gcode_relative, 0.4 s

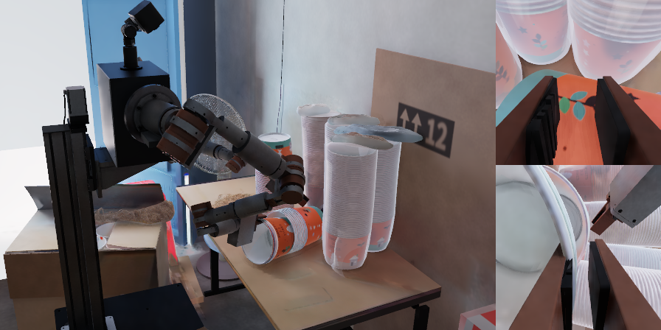R 341 -168 176, 86 46 -20, 19 7 98, 8. L 547 -91 176, 58 -57 -58, -70 -72 1, 20. Camera -334 -1717 992, 35 87 -34, 93 -37 0

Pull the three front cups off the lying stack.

T1 G91 G1 X-15.7 Y-5.5 Z-0.1 A0.0 B0.0 C0.0 S8.1
T2 G91 G1 X0.0 Y0.0 Z0.0 A0.0 B0.0 C0.0 S18.3
